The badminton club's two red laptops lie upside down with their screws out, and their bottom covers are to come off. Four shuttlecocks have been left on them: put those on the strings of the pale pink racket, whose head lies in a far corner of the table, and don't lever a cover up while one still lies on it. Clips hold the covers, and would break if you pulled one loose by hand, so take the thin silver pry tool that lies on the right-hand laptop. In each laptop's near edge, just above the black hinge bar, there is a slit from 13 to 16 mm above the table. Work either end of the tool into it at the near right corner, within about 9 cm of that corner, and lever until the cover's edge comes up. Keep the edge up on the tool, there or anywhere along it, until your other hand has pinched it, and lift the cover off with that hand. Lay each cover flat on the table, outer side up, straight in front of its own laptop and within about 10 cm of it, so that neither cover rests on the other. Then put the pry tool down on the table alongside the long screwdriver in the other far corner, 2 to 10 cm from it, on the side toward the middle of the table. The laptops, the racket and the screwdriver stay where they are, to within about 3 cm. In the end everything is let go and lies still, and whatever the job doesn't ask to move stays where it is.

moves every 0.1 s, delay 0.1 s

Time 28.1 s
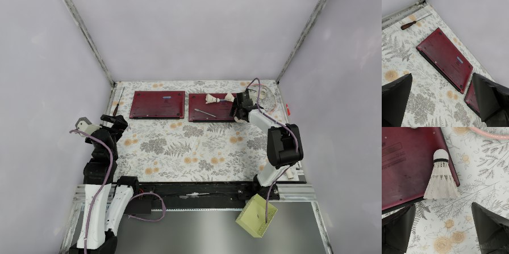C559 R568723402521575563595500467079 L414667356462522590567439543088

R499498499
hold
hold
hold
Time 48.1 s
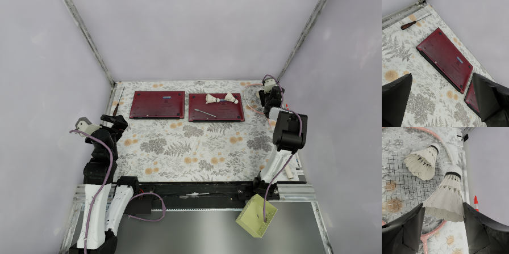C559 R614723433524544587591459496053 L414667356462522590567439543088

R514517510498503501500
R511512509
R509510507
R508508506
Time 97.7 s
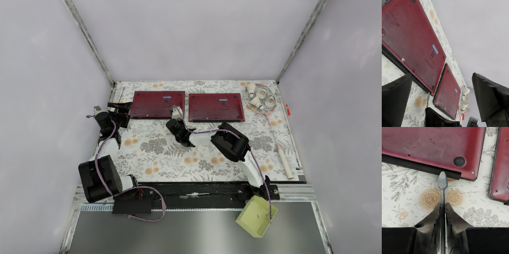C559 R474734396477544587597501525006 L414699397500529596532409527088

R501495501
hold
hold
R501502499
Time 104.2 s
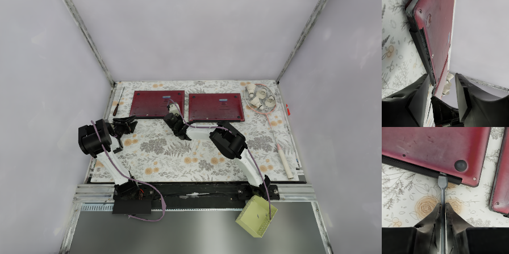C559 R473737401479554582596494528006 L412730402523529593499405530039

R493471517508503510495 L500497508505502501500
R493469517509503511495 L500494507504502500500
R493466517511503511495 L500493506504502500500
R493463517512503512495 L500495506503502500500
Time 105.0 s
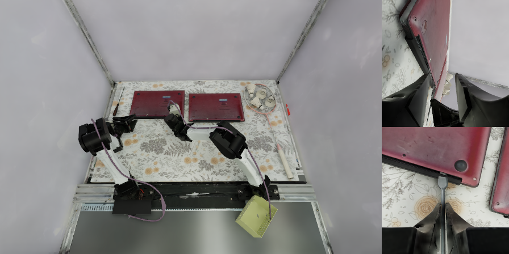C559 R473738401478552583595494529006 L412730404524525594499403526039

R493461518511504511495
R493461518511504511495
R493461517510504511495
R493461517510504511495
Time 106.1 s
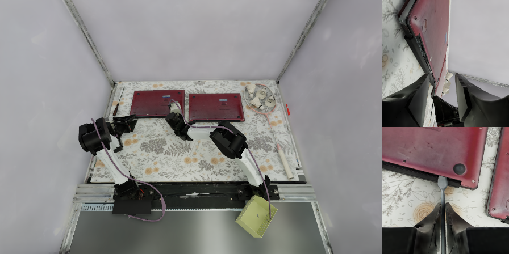C559 R473735404479548585596496527006 L412729404525525594499403526039

R491473505506501507495
R493486501503499504495
R496516491495497496495
R500547484489495488495
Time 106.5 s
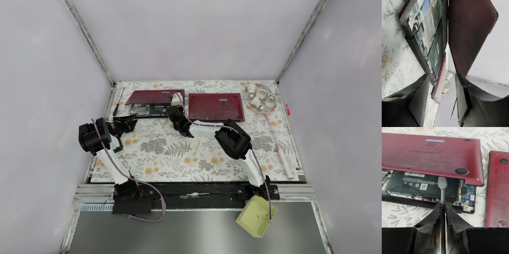C559 R470713411476528593597510522006 L412729404525525594499403526039

R503559483486495485495
R505557485487496486495
R504552485488496487495
R504540487490496490495
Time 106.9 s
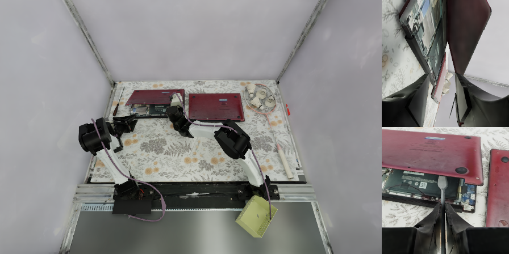C559 R471722409477535591597505523006 L412729404525525594499403526039

R503523489493497493495
R503510493496499496495
R504505496498500498495
R503502498
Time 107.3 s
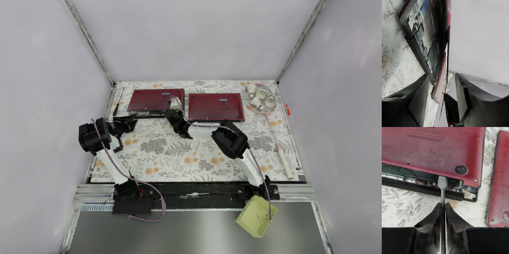C559 R471728407476542588597501525006 L412729404525525594499403526039

R503500499
R502499500
R502498500
R501497501
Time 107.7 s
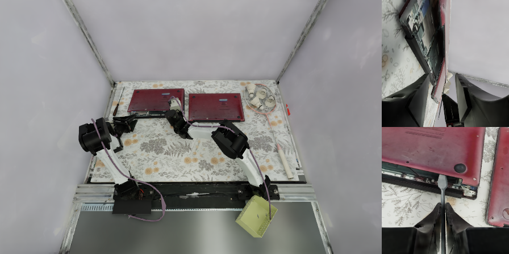C559 R471729406477543587597501525006 L412729404525525594499403526039

R501497501
R501496501
R501496501
R501496501
R500495502
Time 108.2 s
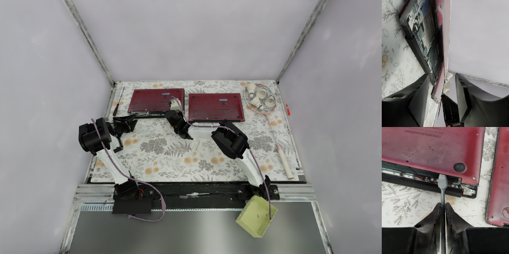C559 R472729406477543587597500525006 L412729404525525594499403526039

R500494502
R500494502
R500495502 L504502505500500500489
R500495502 L507503509500499500489
R500495502 L511504516500499500492
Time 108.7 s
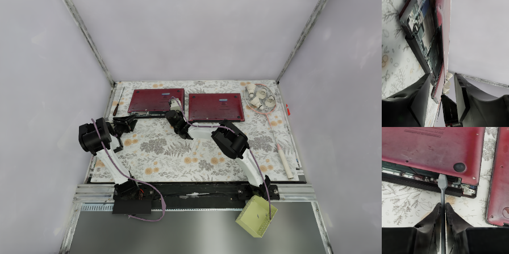C559 R472729406477543587597500525006 L412730405524525594499403526029

R500495502 L516504521
R500495502 L518503524
R500495502 L516502524
R500495502 L513502524
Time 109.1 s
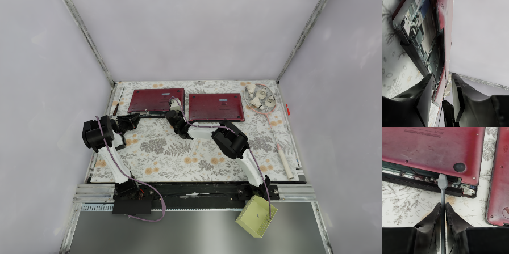C559 R472729406477543587597500525006 L417732410525526593500404527029

R500495501 L510502524502498499500
R499495501 L507502524502498499500
R500496501 L505502522
R499496501 L503500516
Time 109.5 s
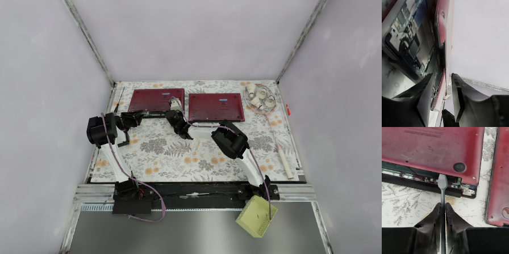C559 R472729406477543588597500525006 L420734417524526594500404527029

R499497501 L502499514
R499497501 L502500512
R499497501 L503501512
R499497501 L504502509
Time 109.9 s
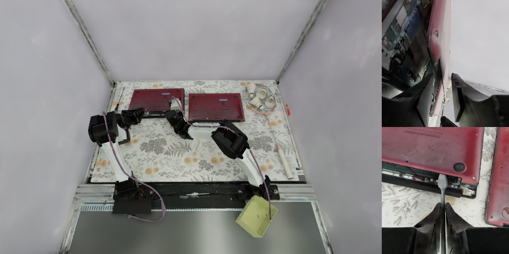C559 R472729406477542588597500525006 L419733421523524594500403525029

R499497501 L505503508
R499497501 L505503508
R499497500 L504503507
R499497500 L504503506
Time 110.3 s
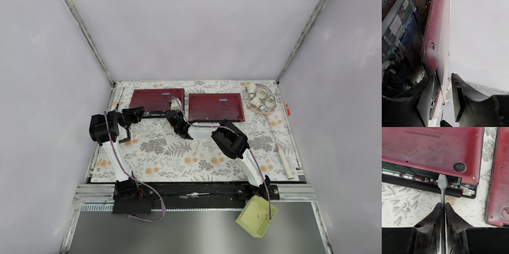C559 R472729406477542588597500525006 L419733423523524594500403525029

R499498501 L504503505
R500498501 L504503504
R499499500 L504503504
L504503503499500499488
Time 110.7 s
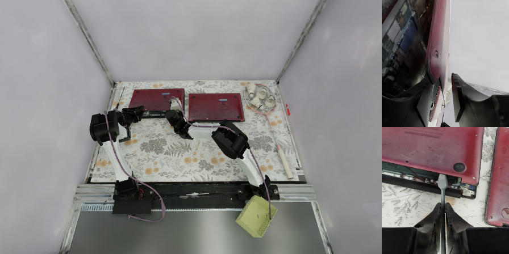C559 R472728406477542588597501525006 L419734424523524594500403525029

L504502502499500499488
L504502502499500499491
L505502502
L504501501
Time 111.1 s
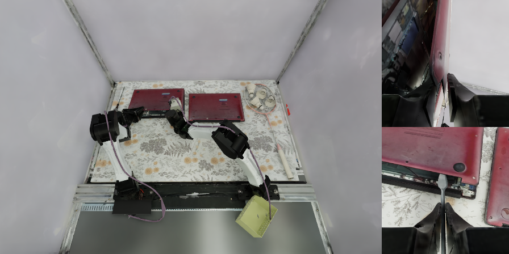C559 R472728406477542588597501525006 L420734424523525594499403526017

L502501501
L500500500500500500483
L499500500500500500483
L499500500500500500491
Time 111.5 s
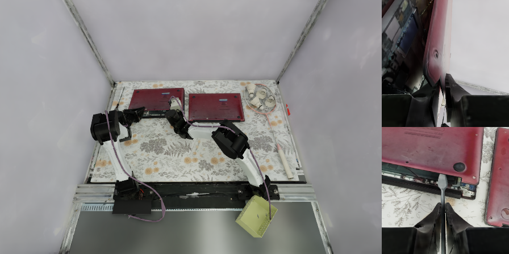C559 R472728406477542588597501525006 L420733425523523594499403524006

L500509496496500500500
R501503499 L500510496496500500500
R501504499 L500510496496500500500
R501504499 L500510496496500500498
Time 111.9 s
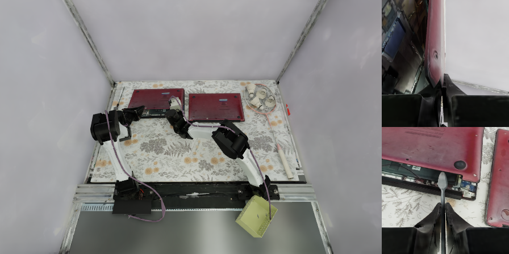C559 R471727407477541588597501525006 L420732426523522595500403522003

R501504499 L500510496496500500498
R501504499 L500510496496500500498
R501504499 L500509496496500500498
R501504499 L500509496496500500498
R501504499 L500508496497500500498
R501504499 L500508496
R501504499 L501507496
R501504499 L501507497
R501503499 L501507497
R501503499 L500506497
R501503499 L500506497
R501503499 L500505498
R501503499 L501504499
R501503499 L501504499
R501503499 L500504499
R501503499 L500504499
R500502499 L500504499
L501504499
L500503499
L500503499
L500503499
L501503499
L501503499
L500503499
L500502499
L500502499
L500502499
L500502499
L500502499
L501502499
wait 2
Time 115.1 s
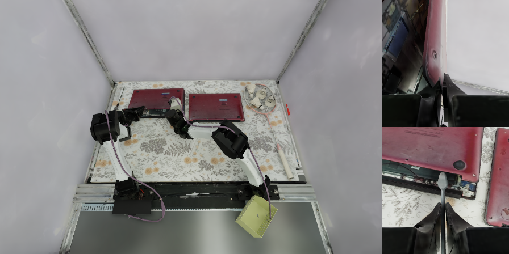C559 R472728406477542588597501525006 L420732425523523595500403523004

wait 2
R500500500501499500495 L500494501
R500500500503499500495 L500488501
R505501499505498501495 L500480501
R510501497507498501495 L500470502
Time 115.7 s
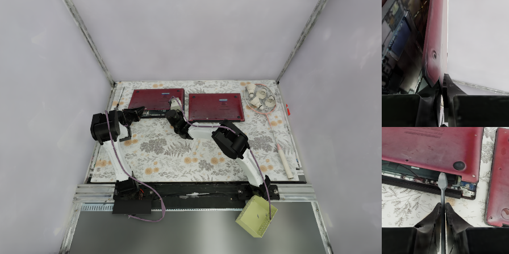C559 R472729406477541588597501525006 L420733425523524594500403525004

R521498494508497502495 L500463502
R528489495509497503495 L500457503
R535477498509498505495 L500454504505500500497
R537469503508498506495 L501452504506501499497
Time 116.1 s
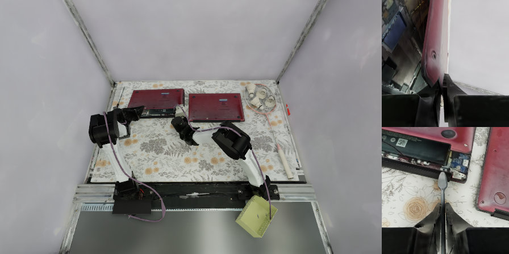C559 R481735400475541588596497528006 L420730424521530593500405531004

R534470508507499506495 L502454503508502499497
R535474507505499505495 L502452502509502499497
R536479505503499503495 L502450502510502499497
R537485501 L502447502511502499497
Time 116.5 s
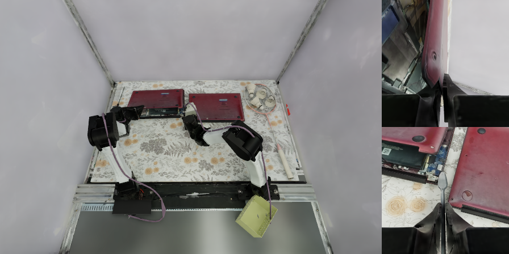C559 R493729401475537589596500527006 L421728423521533592500406534004

R540485501501499500495 L502445499511502499497
R541485500501499500495 L501445496512502499497
R539488499500499500495 L501445494512502499497
R540490497499499500495 L500447489512503499498
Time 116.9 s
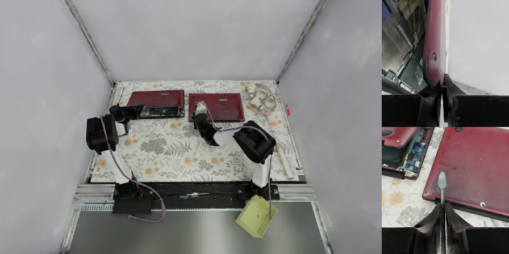C559 R507725401476538589597501526006 L421724420521535591499407536003

R541493495499500500495 L500447486513503499498
R540497492498500499495 L500448484514503500498
R542500491498501498495 L500450478514502500498
R543501490497502498495 L499451473514502500498
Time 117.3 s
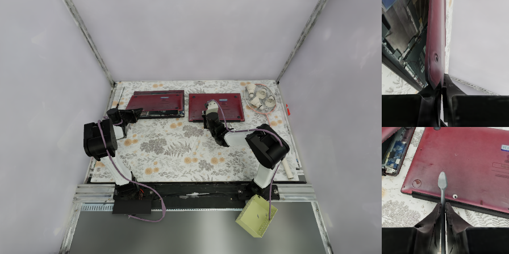C559 R518723399477538589597502524006 L421723413522538590499408539003

R542503490497502498495 L498452471514502500498
R543503489496502497495 L498453469514502500498
R542503489496502497495 L498456466514502500498
R542505488495501497495 L499458467513502501498
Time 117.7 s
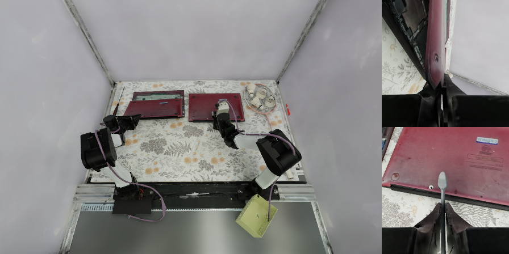C559 R531722397481540590598503520006 L421721401521539590498408540003

R542506487495501497495 L498459467513502501498
R542508487495501497495 L497459467513502501498
R540509487495501497495 L497461468513502501498
R538511489495500497495 L497462467513502501498
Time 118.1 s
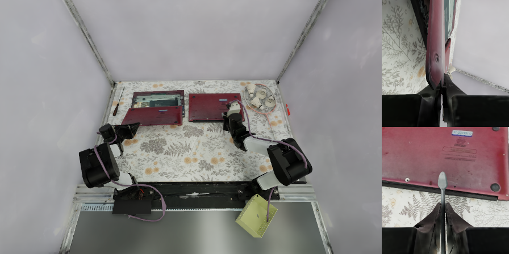C559 R547721394486542589599503514006 L421720384522540589498409541003

R536513490495499497495 L497463467512501501498
R533514491496499497495 L497463468512501501498
R528517493496498497495 L497466469511501501498
R522518495497497498495 L497469472511502501498
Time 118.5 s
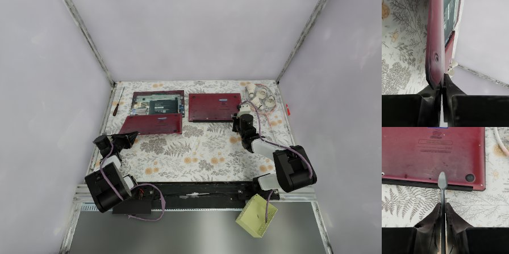C559 R557722392490545589599502511006 L421719372521541589498409542003

R517516497498496498495 L497472476510502502498
R511512499499496499495 L497472485510502502498
R506512501500496499495 L498470491512503504498
R503513502501497499495 L497469494512503504498
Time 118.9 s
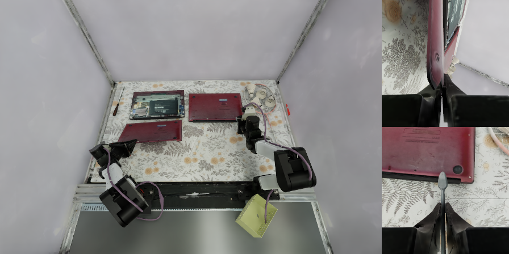C559 R563725391489547588599501512006 L421721361522543588495411545003

R503515501 L496471495512503504498
R504516501 L496471497512502504498
R504511502 L495472500511502504498
R503510503 L495471504511502504498
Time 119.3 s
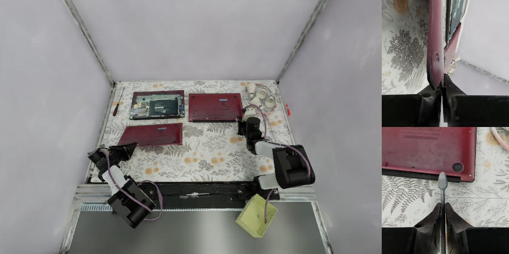C559 R564728390488546588599501512006 L422721357523543588496411545003

R502512502 L494471508512501504498
R502515501 L493469510512501505498
R502516500 L492468511512501504498
R502514501 L492468511512501504498
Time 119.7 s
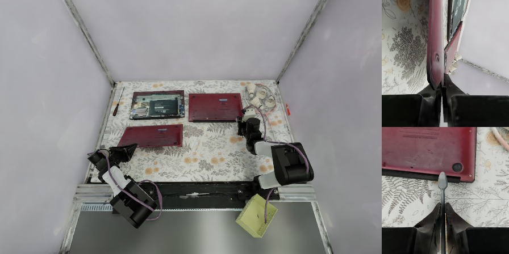C559 R564730390488546588599501513006 L422721356523543587497411545003

R502510501 L492468511512500504498
R502507502 L492468511512500504498
R502506501 L493471511511500504498
R502507500 L492474510511501506498
